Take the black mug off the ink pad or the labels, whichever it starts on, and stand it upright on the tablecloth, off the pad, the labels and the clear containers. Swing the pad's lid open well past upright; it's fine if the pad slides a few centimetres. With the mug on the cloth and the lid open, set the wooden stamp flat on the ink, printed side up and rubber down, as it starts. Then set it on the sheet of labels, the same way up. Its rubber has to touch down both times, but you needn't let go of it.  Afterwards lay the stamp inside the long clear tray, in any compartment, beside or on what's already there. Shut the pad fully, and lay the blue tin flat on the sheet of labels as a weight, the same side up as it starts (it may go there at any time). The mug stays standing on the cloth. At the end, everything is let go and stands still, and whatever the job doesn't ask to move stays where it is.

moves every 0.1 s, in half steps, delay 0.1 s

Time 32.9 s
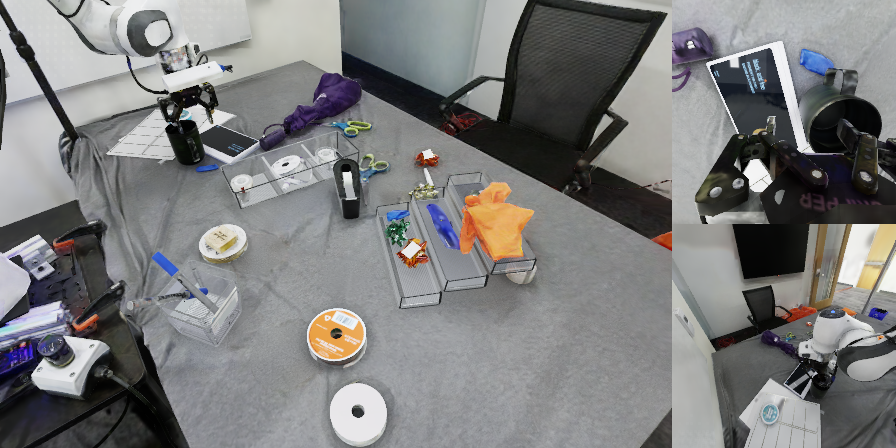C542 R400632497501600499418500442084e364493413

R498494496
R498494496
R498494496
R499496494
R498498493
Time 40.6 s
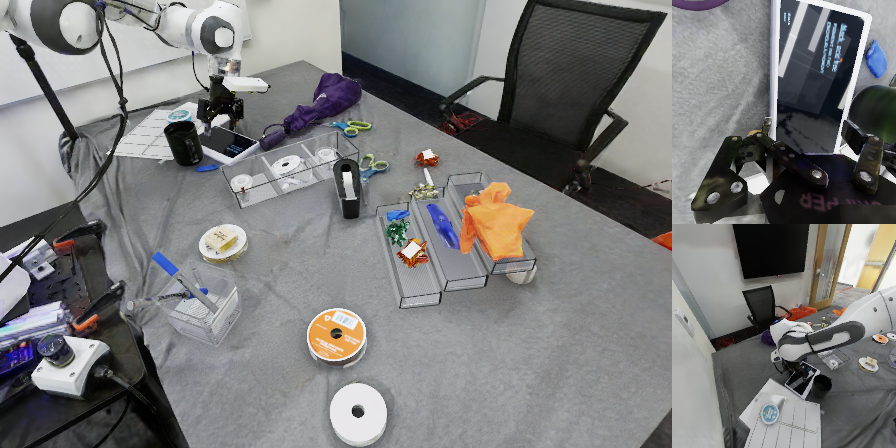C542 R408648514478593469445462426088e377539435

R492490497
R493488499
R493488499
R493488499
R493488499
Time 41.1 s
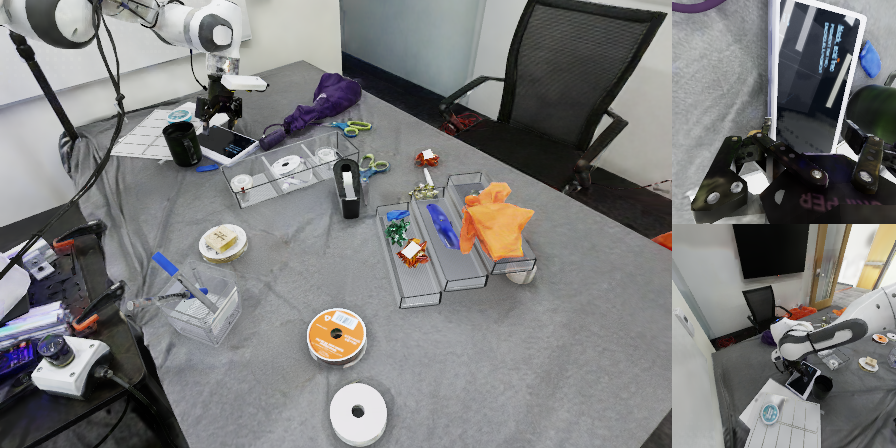C542 R407647513478592469445462426088e377536434

R493488499
R493488499
R491488498
R491490498
R491490498
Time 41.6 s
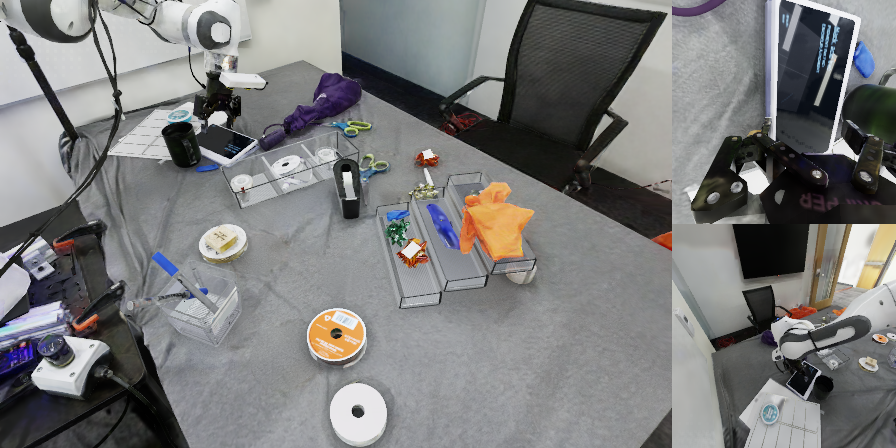C542 R407645512478592469445462426088e377534433

R492488501
R492488501
R492488501
R492488501
R493486502
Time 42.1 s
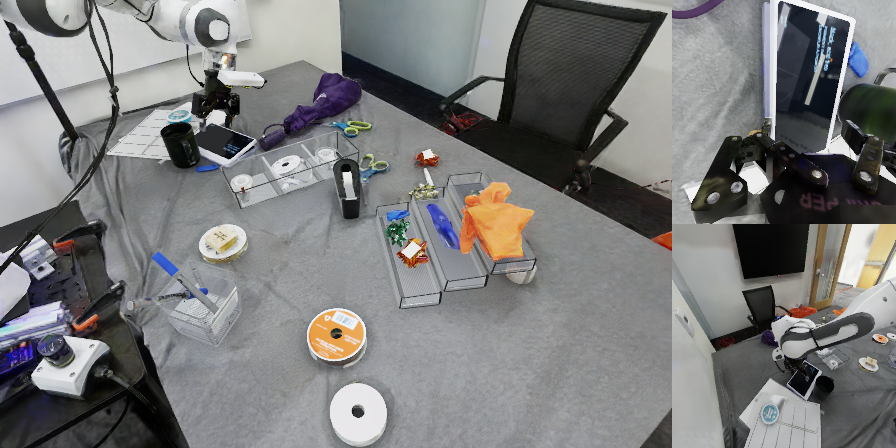C542 R406643511478592469445462426088e376531433

R493482502
R492480504
R493484505
R493488505
R493494505
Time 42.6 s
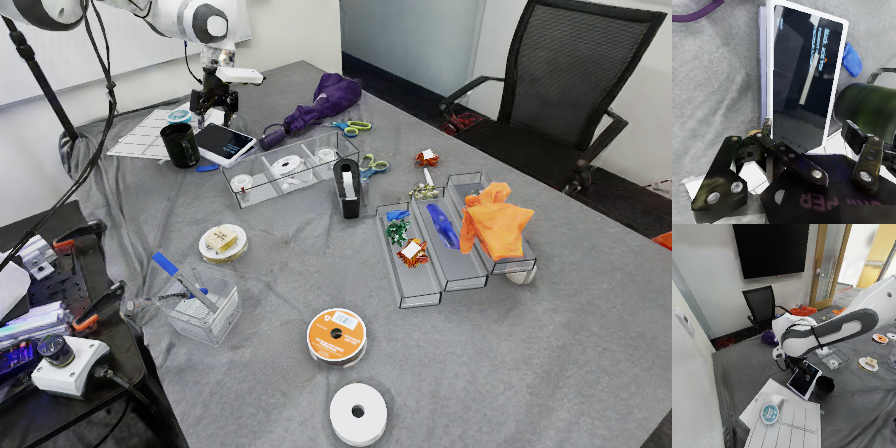C542 R406641511478592469445462426088e376529432

R495496506
R495498506
R495498509
R497498508
R498498506
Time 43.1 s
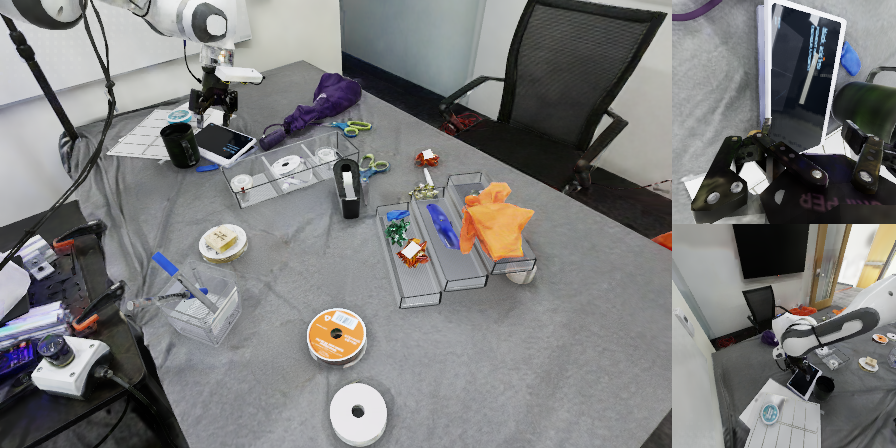C542 R405640511478592469445462426088e376528432

R501500506
R502500504
R503500502
R503500502
R503500502
R503500502
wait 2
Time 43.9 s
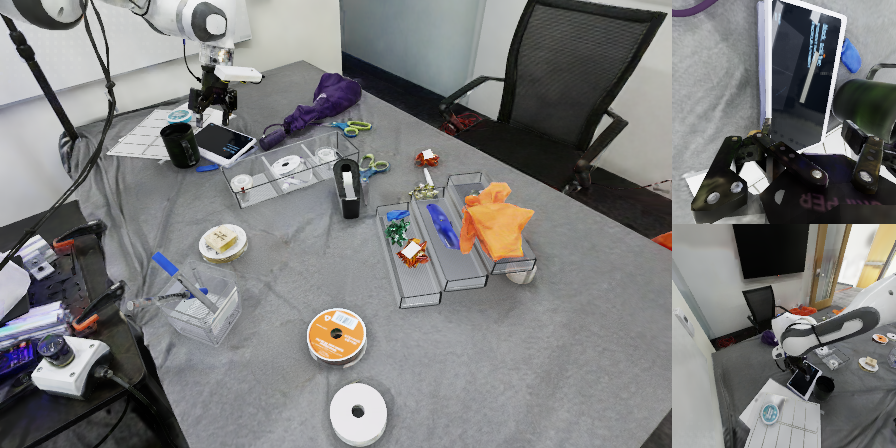C542 R405640511478593470444462426088e376528432

hold
hold
hold
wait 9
R510500516497496500500
R522498530
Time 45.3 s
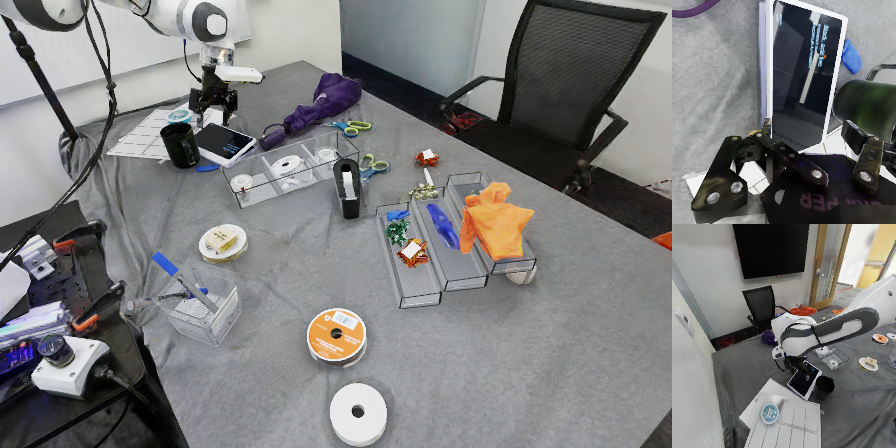C542 R405640511478592469445462426088e376530432

R522518530
R516540525
R508552516
R504550508
R499532504499496502500
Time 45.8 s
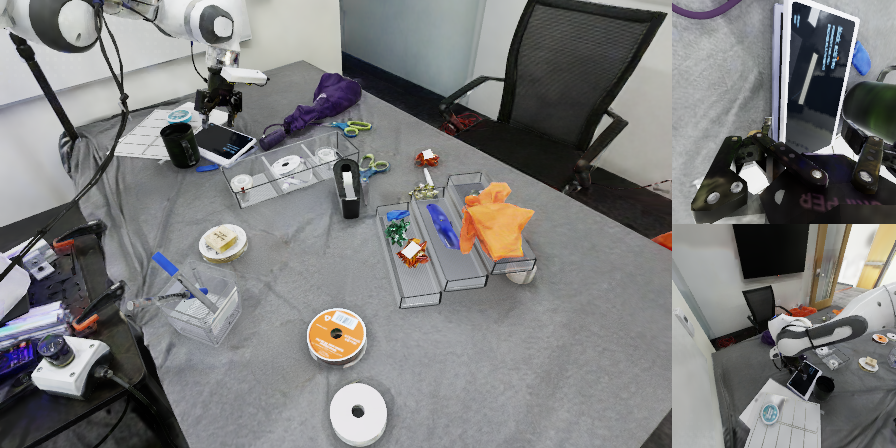C542 R408644514477592467445460427088e377538435

R498514503498496503500
R497500500498496503500
R497494500498494503500
R496494499496496505500
R492496497496496505500
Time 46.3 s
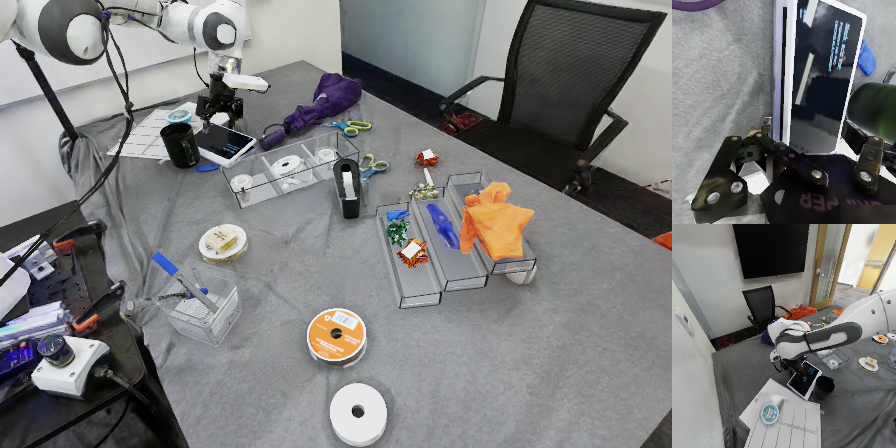C542 R407646513476590465445457428088e377543435

R492498497498496506500
R492500497498496506500
R491498495497496508500
R490498497497496508500
R488498498498496506500
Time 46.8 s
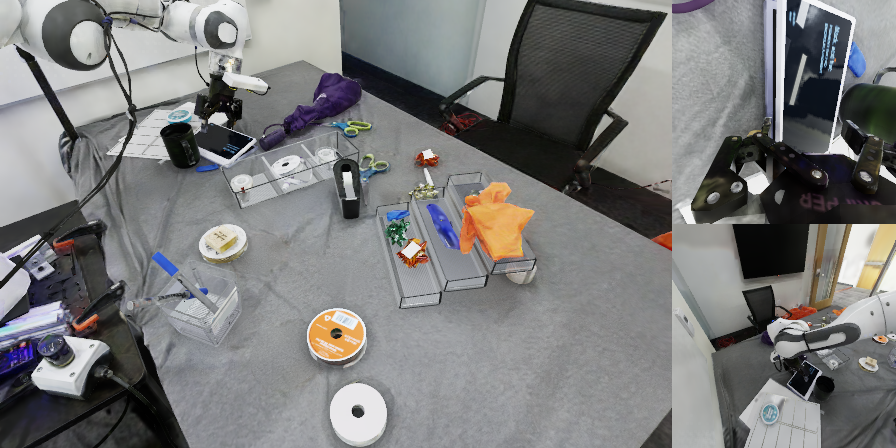C542 R406645511474588461446453430088e377546436

R489500501498496506500
R489498501501496506500
R490498503501496506500
R490494503502496504500
R490490500502496504500
